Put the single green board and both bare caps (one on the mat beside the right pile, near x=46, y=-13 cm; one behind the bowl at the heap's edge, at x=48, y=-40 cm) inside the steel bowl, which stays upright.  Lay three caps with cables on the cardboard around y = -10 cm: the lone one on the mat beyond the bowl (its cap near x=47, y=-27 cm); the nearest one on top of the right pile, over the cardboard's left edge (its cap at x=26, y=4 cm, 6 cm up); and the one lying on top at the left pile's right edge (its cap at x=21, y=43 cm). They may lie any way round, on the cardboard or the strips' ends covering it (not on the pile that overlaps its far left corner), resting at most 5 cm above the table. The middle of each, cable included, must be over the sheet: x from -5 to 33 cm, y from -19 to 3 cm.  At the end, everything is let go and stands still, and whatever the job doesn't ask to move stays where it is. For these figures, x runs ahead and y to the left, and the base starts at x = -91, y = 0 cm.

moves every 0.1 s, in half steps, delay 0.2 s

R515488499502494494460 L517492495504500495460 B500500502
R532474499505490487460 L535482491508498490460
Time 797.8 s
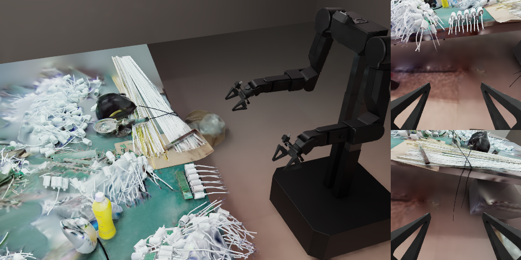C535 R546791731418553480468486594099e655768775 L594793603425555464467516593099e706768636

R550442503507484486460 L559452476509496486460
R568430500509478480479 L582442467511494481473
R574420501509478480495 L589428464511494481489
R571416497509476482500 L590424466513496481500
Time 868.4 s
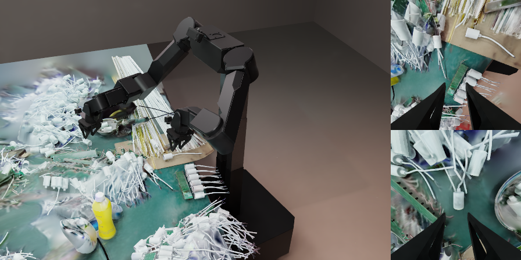C535 R371792654475597501558514580042e428740703 L481769599478598499576518563039e519695532

R496498502
R496498502
R496498502
hold
R493508505
R488518509499498502500
R492528514
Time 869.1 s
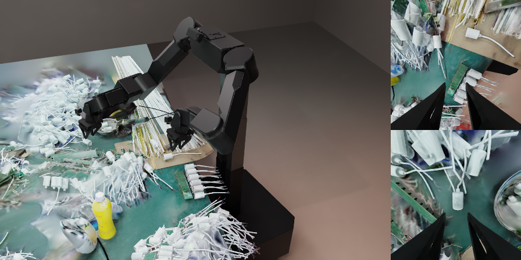C535 R370792654475597501558515580042e428740703 L481769599478598499576518563039e519695532

R496536514
R498536511
R502532501
R506530494
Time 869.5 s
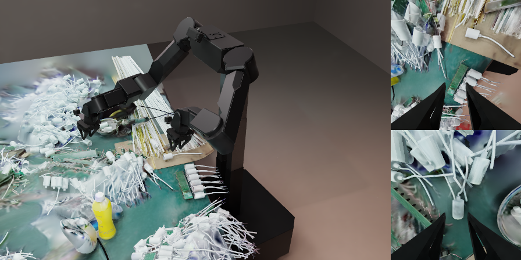C535 R367795657473596500557516581042e429741703 L481769599478598499576518563039e519695532

R507530492
R506526494
R507524495
R507520495e511512488
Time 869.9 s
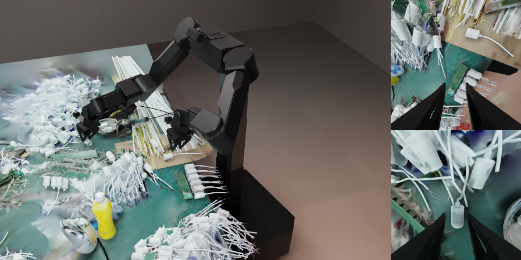C535 R366799657473596501557516581042e430742702 L481769599478598499576518563039e519695532

R508516493e511512488
R513516489
R510512490
R508510493499498497495
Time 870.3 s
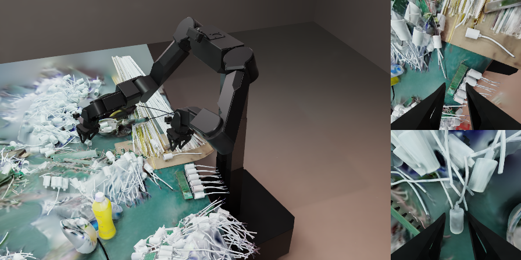C535 R365801658472596502557515581042e431743701 L481769599478598499576518563039e519695532

R508508493499498497495
R508506493499498497490
R507506492499498497490
R505506496498498499490
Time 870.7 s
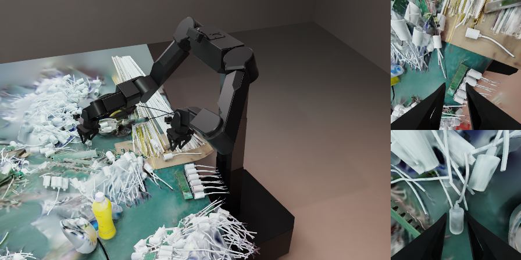C535 R365802657473596501557515581037e431743700 L481769599478598499576518563039e519695532

R504504498500498500490
R503502499500500500490
R503502499500500500490
R503502499500500500495
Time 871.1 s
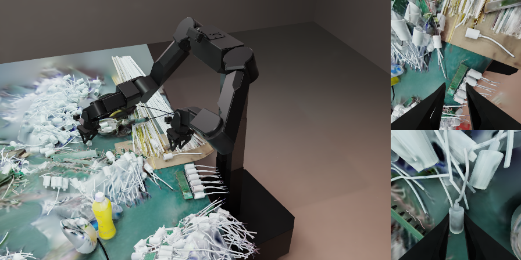C535 R366802657474597500557515581025e431743700 L481769599478598499576518563039e519695532

R503504499500500500495
R505498499500500500495
R507490500500500500505
R507474500
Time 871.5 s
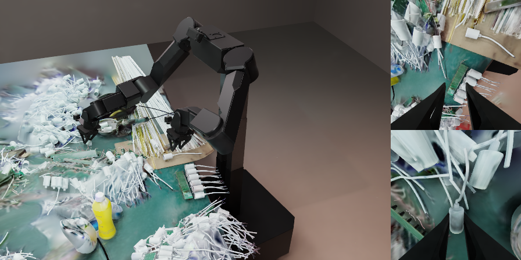C535 R366802657474597500557515581025e431743700 L481769599478598499576518563039e519695532

R503456502
R494436506
R489424512500500507500
R484444512502500508500
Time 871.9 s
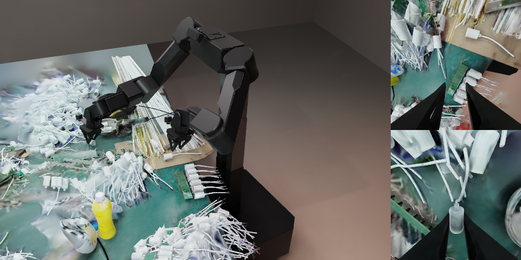C535 R371799655478598500557513581025e431743701 L481769599478598499576518563039e519695532

R473464510501498510500e492492507
R477476503500500507500
R486484501
R488486497
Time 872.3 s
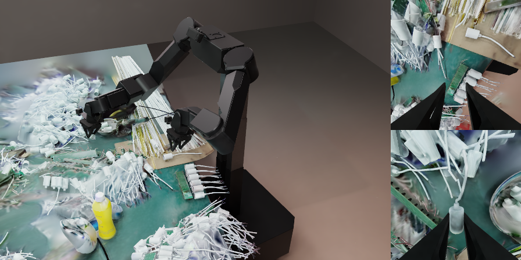C535 R371793657476597502556513582025e430742704 L481769599478598499576518563039e519695532

R488486497
R488486500
R491488499
R493492500
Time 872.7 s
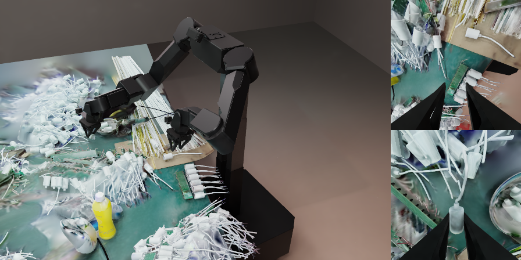C535 R371793657476597501556513581025e430742704 L481769599478598499576518563039e519695532

R496496500
hold
hold
hold
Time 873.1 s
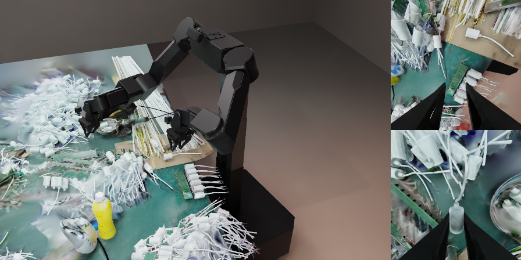C535 R370792656475597501557514581025e429741704 L481769599478598499576518563039e519695532

hold
R512494491498492499500
R525486480499484497500
R541478473501474498500
R546474473503470499500
R536476477503474499500
R541478473501472498500
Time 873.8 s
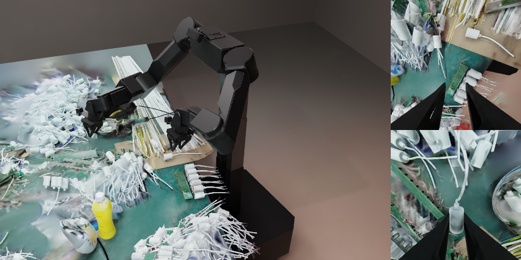C535 R375789652478597497549514586025e428740705 L481769599478598499576518563039e519695532

R550478473502470497500e490486510
R542484483504474498500e492490509
R550492485502472497500
R560490488502468497500
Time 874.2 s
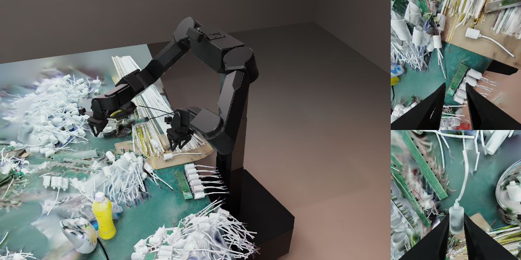C535 R385783644481598492530513594025e425736708 L481769599478598499576518563039e519695532

R544492495501476498500
R549496498502474497500
R564500505503468495500
R551504508502474497500
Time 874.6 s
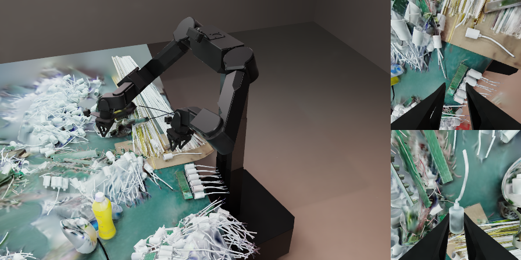C535 R394780641484598489515513598025e424734709 L481769599478598499576518563039e519695532

R556508511500476496500e494488527
R571518520504470493500e497490533
R558512524505474499500
R561514522503476495500
